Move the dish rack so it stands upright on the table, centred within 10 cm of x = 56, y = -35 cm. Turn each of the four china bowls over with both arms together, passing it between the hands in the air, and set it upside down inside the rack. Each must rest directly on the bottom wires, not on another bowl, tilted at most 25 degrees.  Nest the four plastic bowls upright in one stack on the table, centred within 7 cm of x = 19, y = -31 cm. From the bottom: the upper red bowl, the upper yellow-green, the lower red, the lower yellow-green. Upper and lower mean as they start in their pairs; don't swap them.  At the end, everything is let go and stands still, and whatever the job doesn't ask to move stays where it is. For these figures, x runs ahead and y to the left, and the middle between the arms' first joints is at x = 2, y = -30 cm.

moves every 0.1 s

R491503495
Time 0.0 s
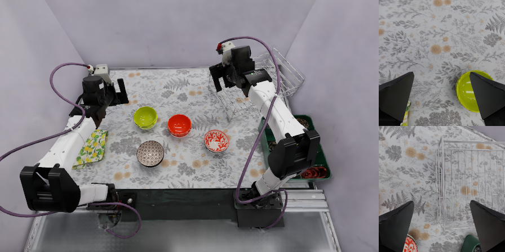C561 R536662394479562575591485539086 L418671383494549587600496509087

R481507490499499499500
R470511483498499498500
R462510480499499498500
R463509479499500498500
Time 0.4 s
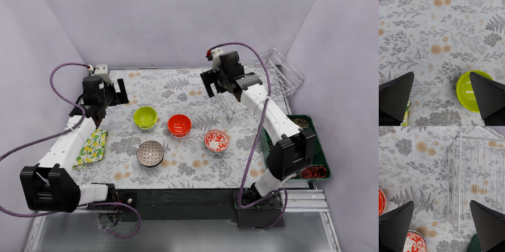C561 R526666389477566572589484543086 L418671383494549587600496509087

R466509479499502498489
R467508480500503498489
R467510480499503498491
R478508486499503499500
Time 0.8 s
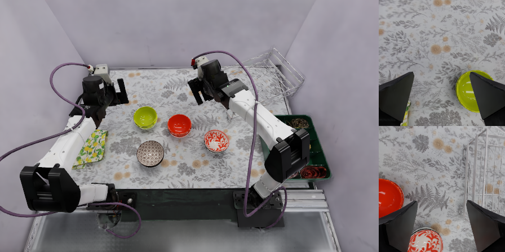C561 R514669382476567571587483546075 L418671383494549587600496509087

R478511487499504498485
R476514486498504498485
R470518482498503497489
R474515485498502497500
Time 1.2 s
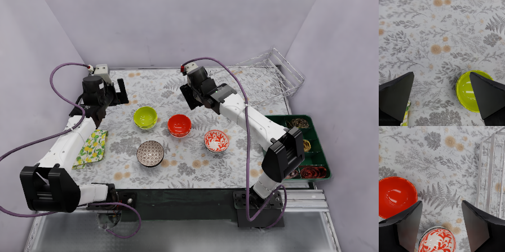C561 R505672377477568569586482547060 L418671383494549587600496509087

R476513486498503497485
R476512486498504497485
R470511484499503497488
R473504488
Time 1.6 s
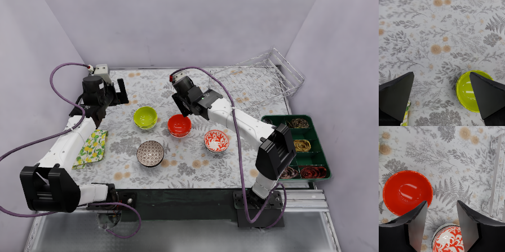C561 R496679370479572566585480549045 L418671383494549587600496509087

R472501488501502500494
R472500490501504500494
R466502487501504499500
R472502489
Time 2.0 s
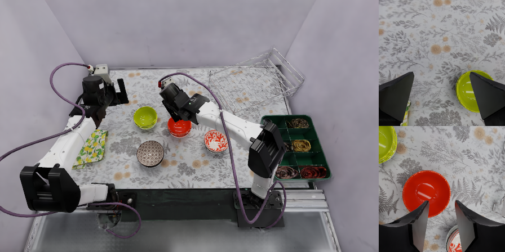C561 R486682366479573565584480550040 L418671383494549587600496509087

R475505488500502498500
R481503491500503499500
R479501493501503499500
R479502492501503499500
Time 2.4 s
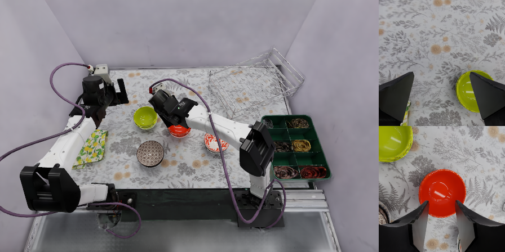C561 R480685362480575563583479551040 L418671383494549587600496509087

R481502492
R489499496502503500500
R494499500502503500500
R496499501502503500500
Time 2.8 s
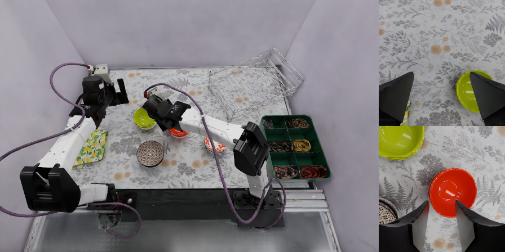C561 R476687359481576562583479551040 L418671383494549587600496509087

R495501501502503500500
R494503501502502499500
R493504500
R493504501
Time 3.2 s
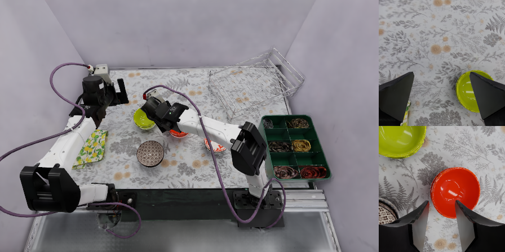C561 R475690358482577562583478551040 L418671383494549587600496509087

R494501502503502500500
R495499503503502501500
R496498504503502501500
R496497504503502501500
R496497504503502501500
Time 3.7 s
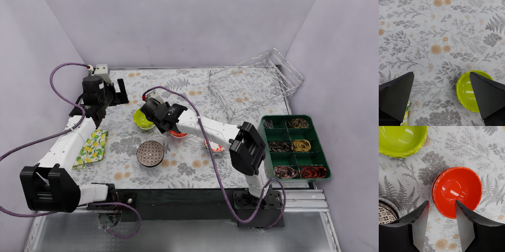C561 R475690358482577562583478551040 L418671383494549587600496509087

R496497504503502501500
R496497503503502501500
R497496503
R497495502
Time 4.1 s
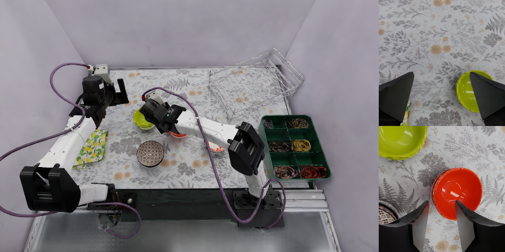C561 R474691358483576563584477550040 L418671383494549587600496509087

R498495502
R498496501
R499498501
hold
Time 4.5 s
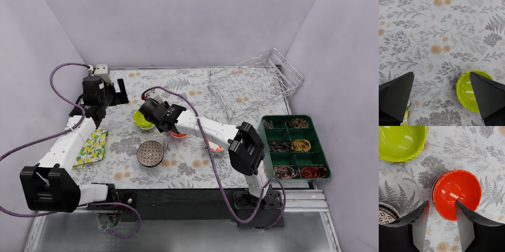C561 R474690359483575564584477549040 L418671383494549587600496509087

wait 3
R500508499498499501500
R500515499497499502500
R500522498496499503500
R502529497495499503500
R502530495495499503500
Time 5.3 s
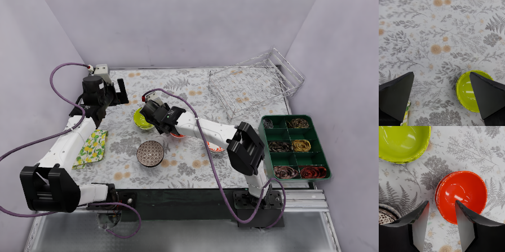C561 R473694359481575563584479550040 L418671383494549587600496509087

R502525497495499503500
R502518499496500503500
R502516500497500503500
R504517499497500501500
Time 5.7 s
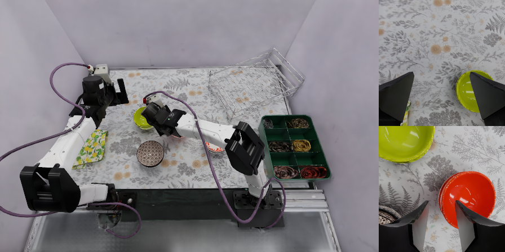C561 R472697358478575563585482550040 L418671383494549587600496509087

R505520498497500500500
R505519498497500500500
R505519498497500500500
R506518497497500499500
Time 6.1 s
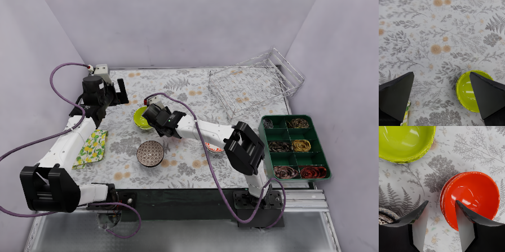C561 R472699359478575563585483550040 L418671383494549587600496509087

R506516497496500499500
R506514497496500499500
R506513497496500499500
R506512497497500499500
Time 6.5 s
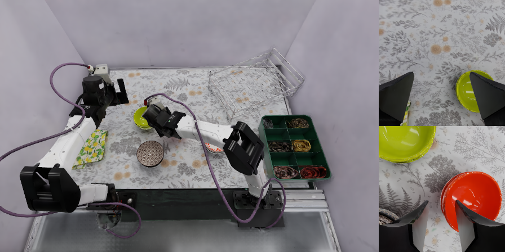C561 R472700358478575563585483550040 L418671383494549587600496509087

R506512497497500499500
R506511498497500499500
R505506499
R502502500
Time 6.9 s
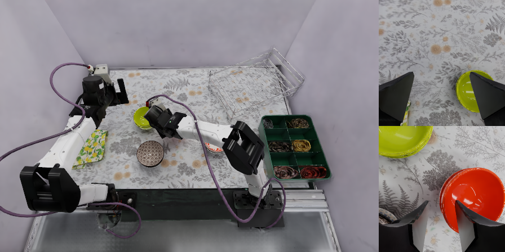C561 R473703358479577561585484550040 L418671383494549587600496509087

hold
hold
hold
hold
hold
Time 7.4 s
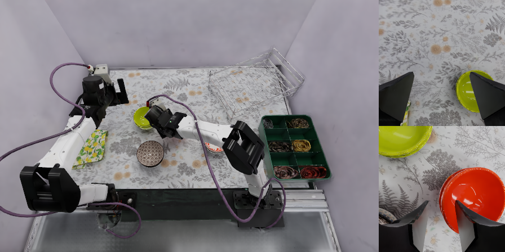C561 R473703358479577560585484551040 L418671383494549587600496509087

R500499499500500500460
R500499499500500500460
R500499500500500500473
R500499500500499500495
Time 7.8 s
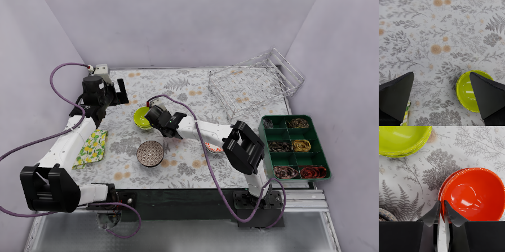C561 R473703358479577560585484550005 L418671383494549587600496509087

R500498500501499500495
R500498500501499500495
R500487500 L503503498499499499500
R500476501 L506506496498499498500
R500461500 L510510494497498496500
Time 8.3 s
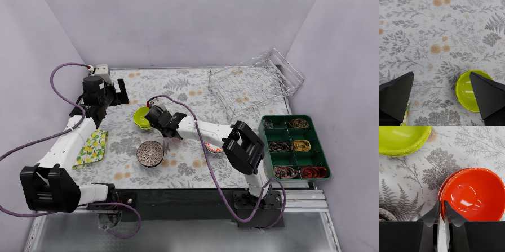C561 R474703358479577560585484551005 L419671383495549587600496509087

R499447500 L513515492496497494500
R498445500 L511515491496496495500
R504449487 L512516490496495494474
R510456473501498499495 L513516489496494493474
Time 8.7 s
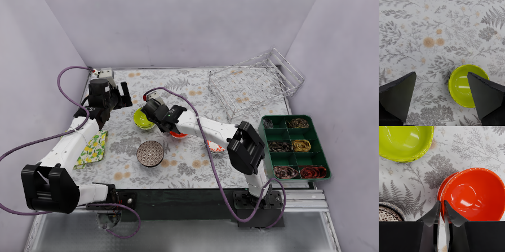C561 R473693357479577560585484551005 L423676381496553585599491510071

R513458465501497499495 L514516489496494493481
R512467459503497500495 L514517489496494492478
R514481457504498500495 L513516489496493493479
R519498456503499498495 L512517489496493492485
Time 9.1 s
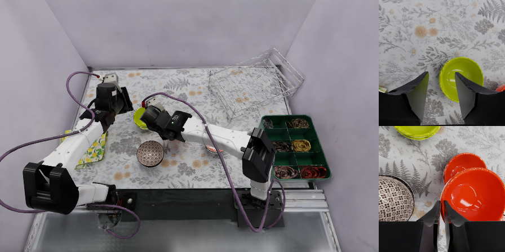C561 R475687344476578558581484556005 L428681378497557582598485514041

R514500469503500498495 L509512492497494494500
R511501472504500500495 L505512494497494495500
R509500473506500502495 L504512495497494495500
R511502466506500502495 L504515495497495495500
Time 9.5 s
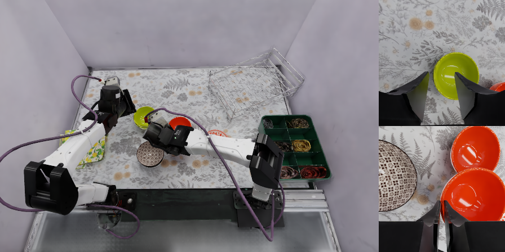C561 R480693333478579557578480559005 L430684376497560580596480518041

R506496474506500503495 L504514495497496496500
R503496477506501504495 L502513497498496497500
R504498482506501504495 L502509500499497498500
R507501481506501503495 L501509500499497498500
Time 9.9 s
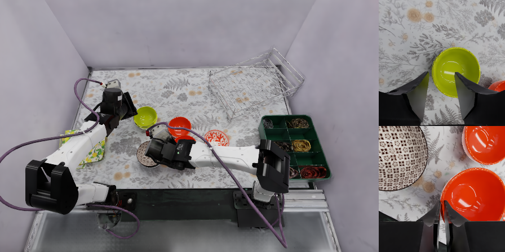C561 R481697323476579557577479561005 L431688375497562578595478521041

R506500481505501502495 L500507502499497498500
R503496486505501503495 L500506502500497498500
R502492494505502504495 L500503502
R503494498505502503495 L500502502
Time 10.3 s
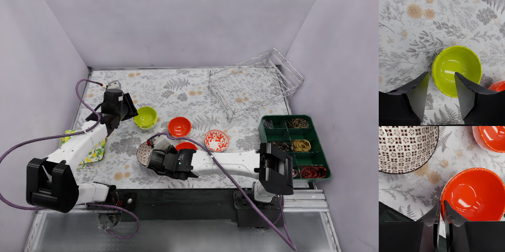C561 R483699317475579557575479562005 L431690374497564577595477522041

R502495500505502503495 L500500503
R501497500505502503495 L500500503
R501498499505501503495 L500500503
R501497500505501502495 L500500503
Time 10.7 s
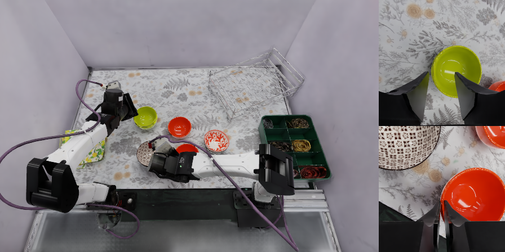C561 R483702316475578557575479562005 L431690374497563577595477523041

R501497500505501502495 L500500503
R500495501505501503495 L500500502
R500494502505501502495
R501492503504501502495
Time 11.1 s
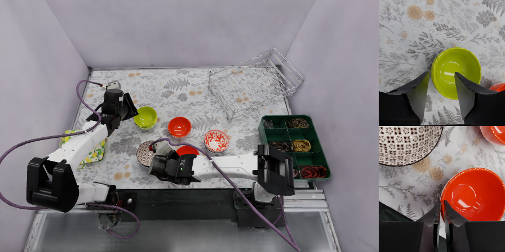C561 R483704315475578557575478562005 L431690375496563578594476524041

R500489504504502502495
R500489504504502502495
R500490504504502502495
R500490503504501502495
